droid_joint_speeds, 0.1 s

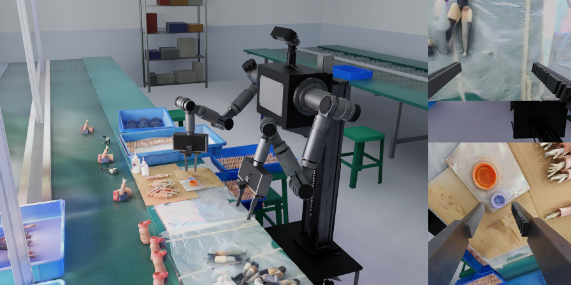R joints 145 -109 -95 -63 -7 120 -45, 425 -134 71, 0 0 -100, 87 -50 0, 37. L joints -109 -85 106 -133 -10 134 -23, 389 397 125, 28 -2 -96, 0 -100 2, 92. Camera 943 1614 869, -32 -88 -34, -94 34 0

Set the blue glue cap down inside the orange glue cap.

[-0.11, 0.02, -0.02, 0.03, 0.00, -0.14, 0.00, 0.60, 0.00, 0.00, 0.00, 0.00, 0.00, 0.00, 0.00, 0.00]
